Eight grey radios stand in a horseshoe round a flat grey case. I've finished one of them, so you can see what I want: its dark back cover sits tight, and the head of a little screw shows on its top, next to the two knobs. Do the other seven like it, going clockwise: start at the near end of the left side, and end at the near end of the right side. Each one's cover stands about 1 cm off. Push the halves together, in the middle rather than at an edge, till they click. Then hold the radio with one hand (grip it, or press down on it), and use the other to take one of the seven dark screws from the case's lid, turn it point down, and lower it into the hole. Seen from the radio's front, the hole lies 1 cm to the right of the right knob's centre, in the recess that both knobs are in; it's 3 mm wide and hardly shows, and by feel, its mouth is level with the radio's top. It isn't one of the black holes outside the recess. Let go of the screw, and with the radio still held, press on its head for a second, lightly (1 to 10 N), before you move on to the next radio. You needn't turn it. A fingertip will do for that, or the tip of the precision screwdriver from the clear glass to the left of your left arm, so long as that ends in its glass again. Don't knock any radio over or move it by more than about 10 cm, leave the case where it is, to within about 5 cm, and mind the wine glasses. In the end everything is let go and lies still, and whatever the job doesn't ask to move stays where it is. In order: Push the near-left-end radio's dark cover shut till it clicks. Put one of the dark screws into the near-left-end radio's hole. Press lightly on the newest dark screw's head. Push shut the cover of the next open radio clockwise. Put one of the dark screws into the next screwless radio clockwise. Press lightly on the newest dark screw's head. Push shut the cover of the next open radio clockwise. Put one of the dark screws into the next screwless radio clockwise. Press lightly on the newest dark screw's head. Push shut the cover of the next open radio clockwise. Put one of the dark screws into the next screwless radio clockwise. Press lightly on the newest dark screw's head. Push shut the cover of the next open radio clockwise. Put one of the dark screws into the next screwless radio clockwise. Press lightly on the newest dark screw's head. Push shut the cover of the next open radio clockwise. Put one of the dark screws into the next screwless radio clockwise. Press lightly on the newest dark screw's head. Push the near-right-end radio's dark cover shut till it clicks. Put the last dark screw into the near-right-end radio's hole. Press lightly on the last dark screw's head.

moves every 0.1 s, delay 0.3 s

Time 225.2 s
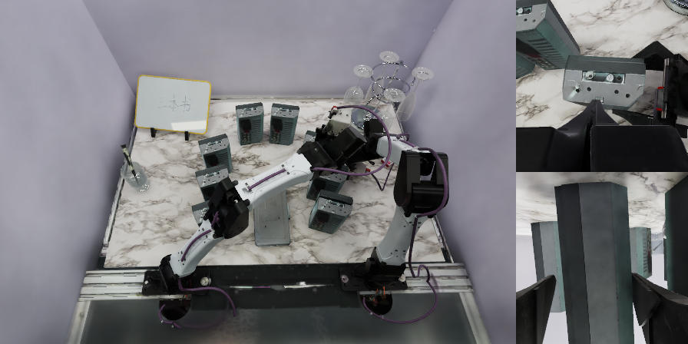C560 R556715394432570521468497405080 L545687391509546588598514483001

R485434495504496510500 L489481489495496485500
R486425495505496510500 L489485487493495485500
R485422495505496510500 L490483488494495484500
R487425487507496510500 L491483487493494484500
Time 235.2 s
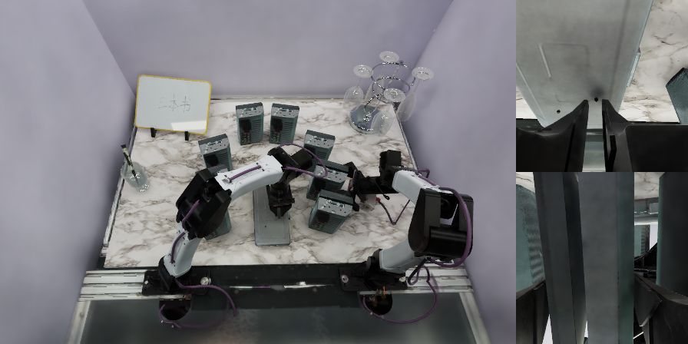C560 R559712364426563524469500405076 L514727342500600502599500510016

R501501500500499500490 L500506499
R500501500500499500490 L500507500
L500508500
L501509501
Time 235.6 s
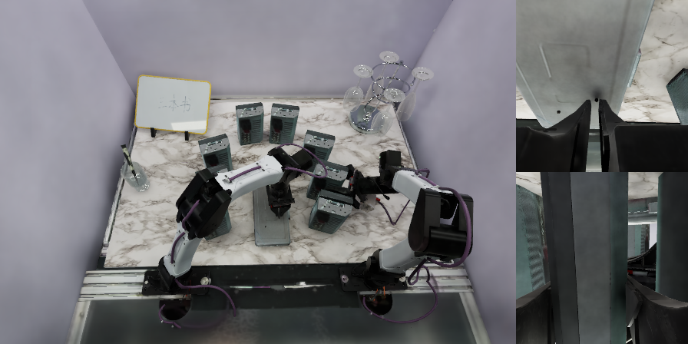C560 R558712364426563524469499405059 L514727342499600502599500510012

L501508501
L501505501
L501504501
L500505501
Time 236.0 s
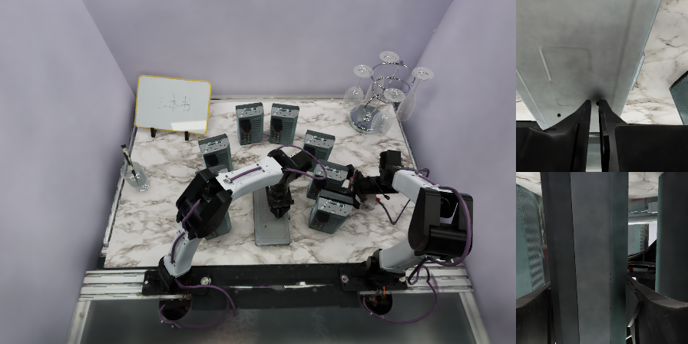C560 R558712364426563523470499405059 L513728341499600502599501510012

L500504501
L500504501
L500504500
L500504500
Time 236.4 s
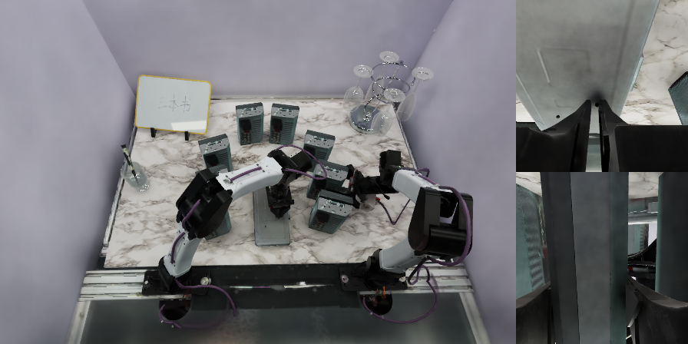C560 R558712364426563523470499405059 L514729342500600503599500510012

L500504500
L500504499
L500503499
L500503499
L500503500
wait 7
L500501500499500500495
L500501500499500500495
L499501500499500500495
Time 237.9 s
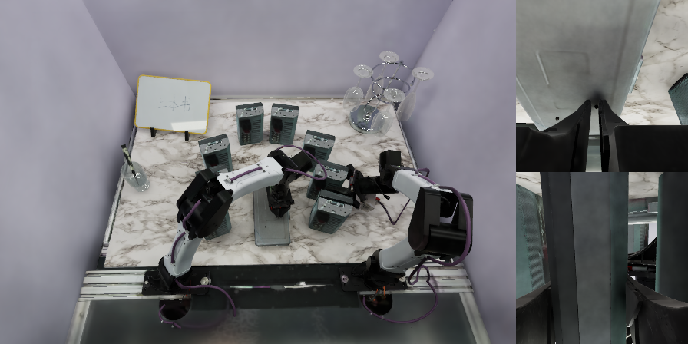C560 R558712364426563523470499405059 L514729342499600503599500510011

L496501499
L496501499
L496501499
L496501499
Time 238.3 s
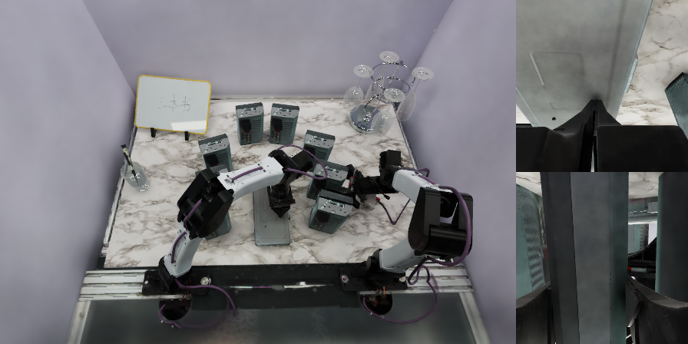C560 R558712364426563523470499405059 L515729342501600502599499510003

L496501499
L496501499
L497501499
L497501499
L498501499
L498501499
L498501499
L498501499
L498501499
L498501499
L499501499
L498501499
L498501499
L498495499
L499489499
R500500500 L501481503508502499500
R500500500 L503472508516504497500
R500500501 L506464515524505495500
R500500500 L509455521530506492500
L517447528534506487500
L523442533536506484500
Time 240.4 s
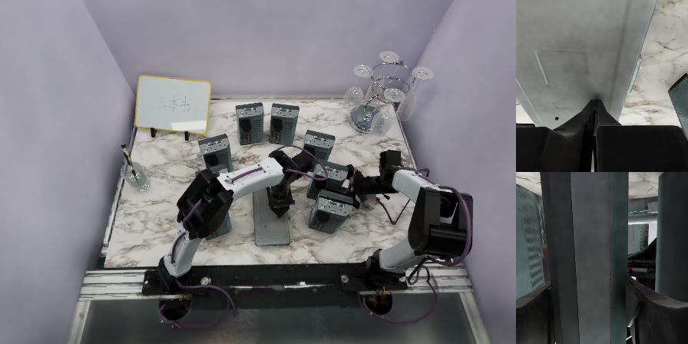C560 R558712364426563523470499405059 L513729342498600505600502509003

L525441535536506483500
L527442536536506484500
L529442535536506484500
L530440534536506484500
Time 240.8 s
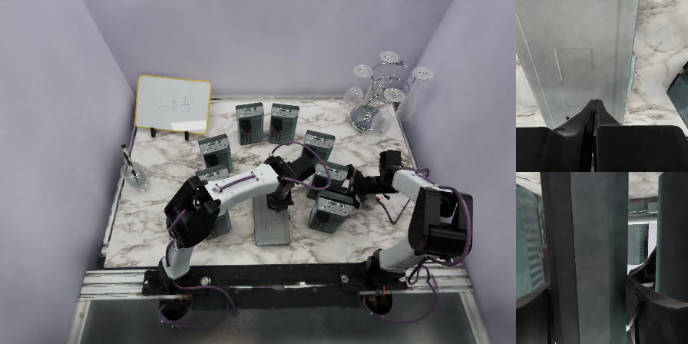C560 R558712364426563523470499405059 L513722347500596529600499503003

L532435533537506483500
L534429532537506482500
L529435526530505483500
L531430524530504483500
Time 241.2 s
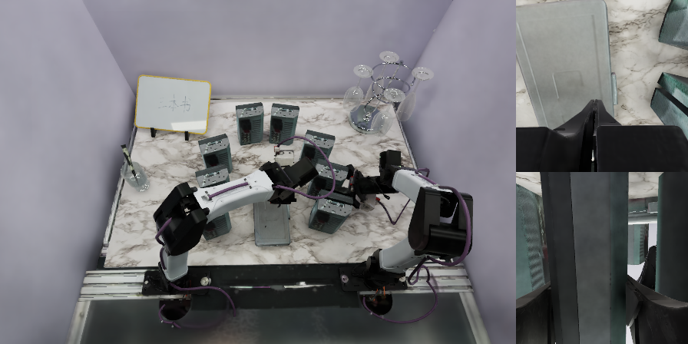C560 R558712364426563523470499405059 L517714354508585552600494494003

L531426523531504483500
L527433518526503484500
L522440513520503485500
L523434513521502485500
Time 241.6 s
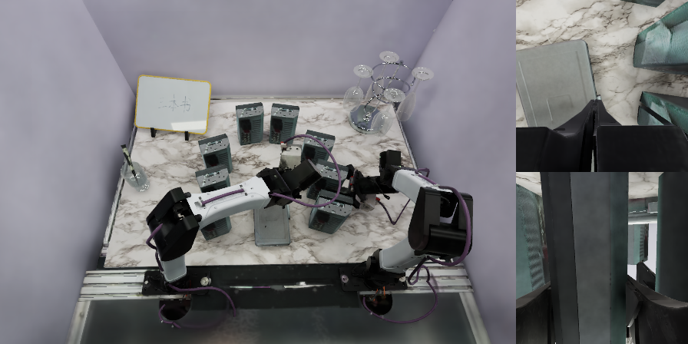C560 R558712364426563523470499405059 L522705360516570569599492486003

L527426513525503484500
L526430510522503485500
L524432508520503484500
L525428508520502485500
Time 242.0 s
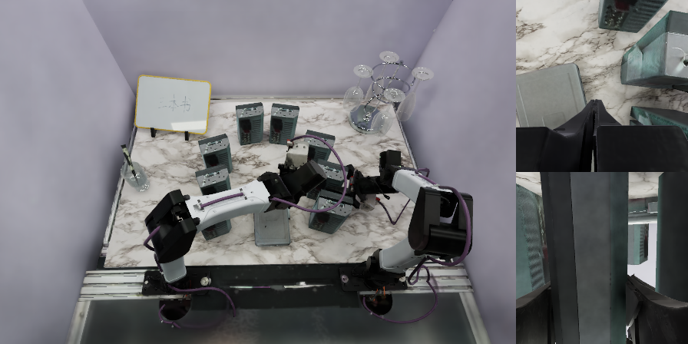C560 R558712364426563523470499405059 L527699363520559578598492481003

L530420508522503485500
L528425506520502485500
L525432505516502485500
L520441506513501486500
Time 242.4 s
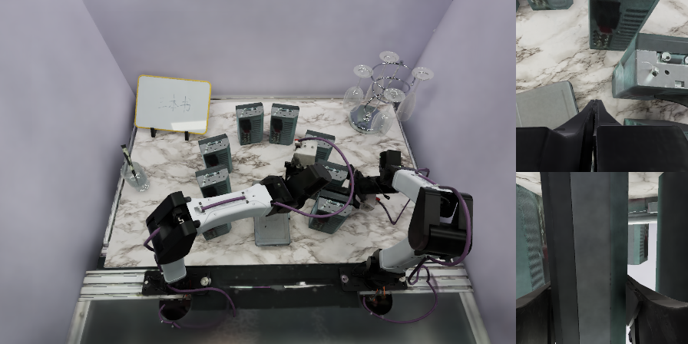C560 R558712364426563523470499405059 L531692365523549584597494477003

L529443506515501488500
L543440506518502489500
L542443504516502488500
L544456503515502490500
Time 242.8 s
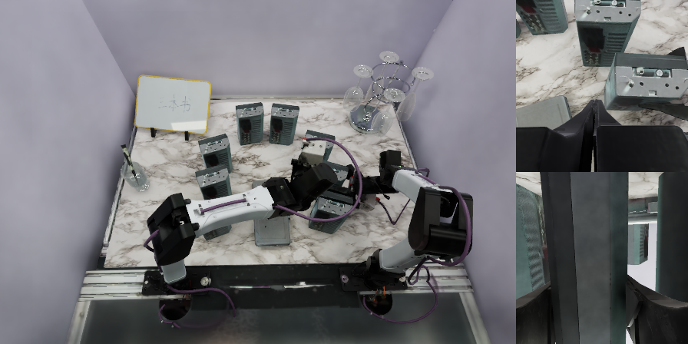C560 R558712364426563523470499405059 L536685365526540588596495473003

L541466505513501491500
L540466506513500490500
L540473504511501491500
L534474503509501492500
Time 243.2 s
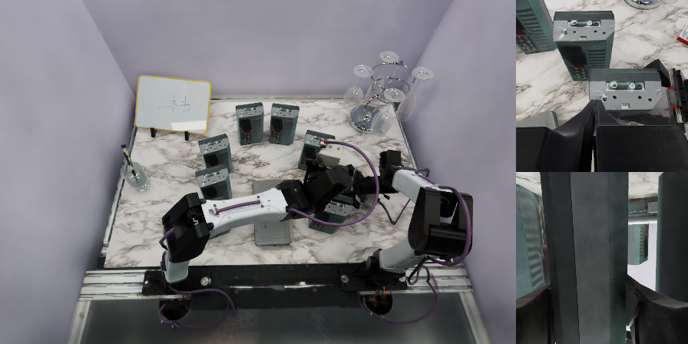C560 R558712364426563523470499405059 L546682366528532591595500470003

L532471503508501491500
L528467503507500489500
L521467503506500489500
L516468502505500489500
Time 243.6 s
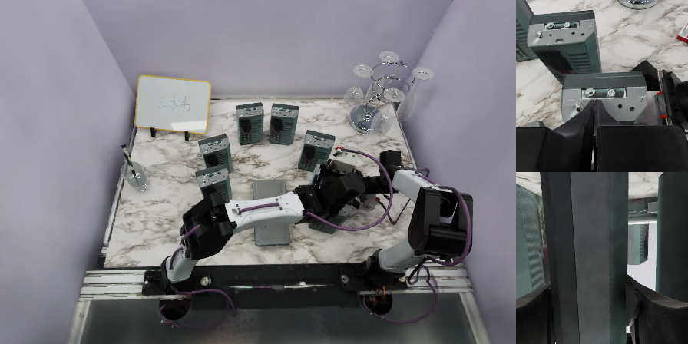C560 R558712364426563523470499405059 L554688367527529592595507469003

L513471502505500490500
L513473503504501490500
L513476503504501491500
L512478503503501491500
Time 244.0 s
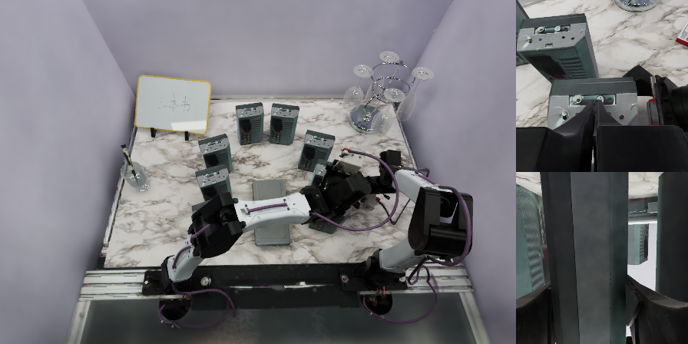C560 R558712364426563523470499405059 L557688368526527593595509470003

L512480503502501492500
L511482503502501492500
L511483503502501493500
L511484502501501493500
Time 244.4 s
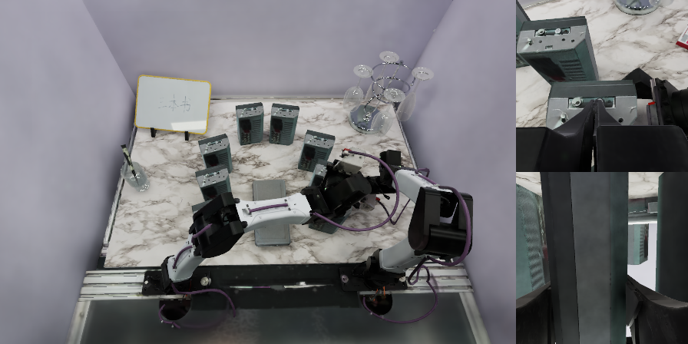C560 R558712364426563523470499405059 L558688369526525593595509471003

L510484502501502493500
L510485502501502494500
L510485501501502494500
L510485500501502494500
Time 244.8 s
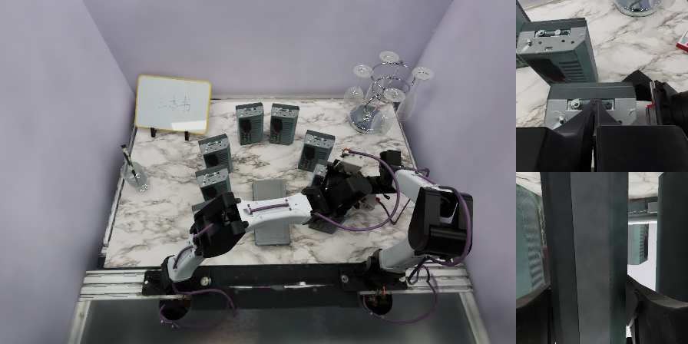C560 R558712364426563523470499405059 L558688369525525594596508472003

L510485500501502493500
L510485501501502493500
L509485501501502494500
L509485500501502494500
L507485500501502495500
L504486500501501495500
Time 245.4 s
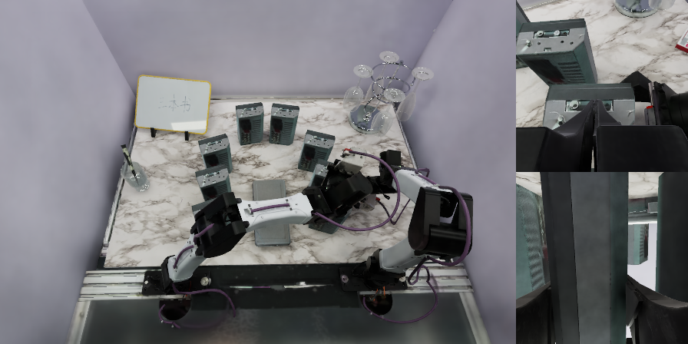C560 R558712364426563523470499405059 L559688369525524594596508472003

L502486501501500496500
L501489501501500496500
L500490501501499497500
L499493500
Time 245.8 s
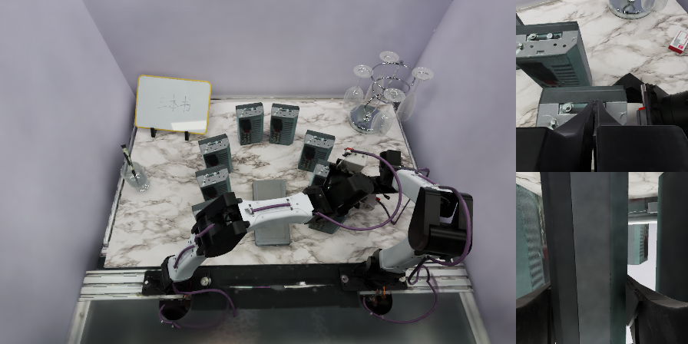C560 R558712364426563523470499405059 L561688369528524593595506470003

L498494500
L498494500
L498495500
L498495500
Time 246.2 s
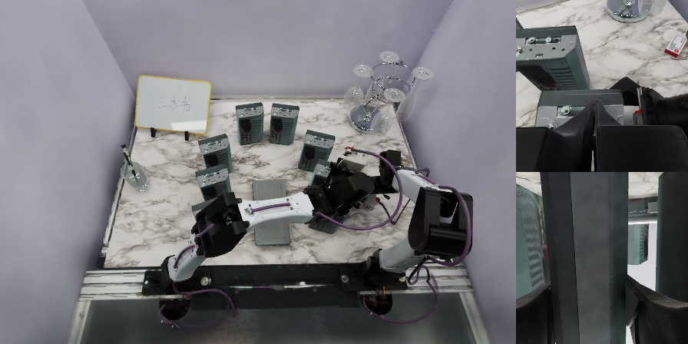C560 R558712364426563523470499405059 L562686369529523593595504470003

L498495500
L498495501
L498495501
L498496501
L498497500
L498497500
L498497500
L498498500
hold
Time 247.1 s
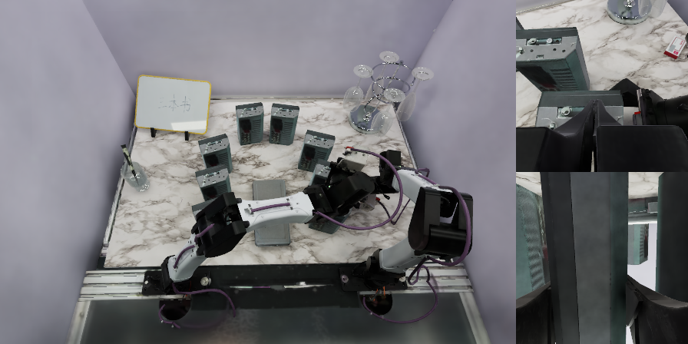C560 R558712364426563523470499405059 L561686370528523593595504470003

hold
L500502499
L500503500
L500504500
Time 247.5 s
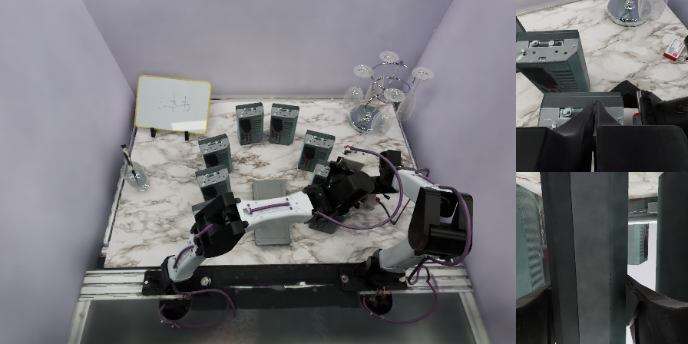C560 R558712364426563523470499405059 L561684370528522593596503471003

L500504500
L502507498
L503509497
L503509498
L502510499
L502512499
L502513499
L502514499
L503515499
L502516499
L502517499
L502518499
L502519499
L502518499
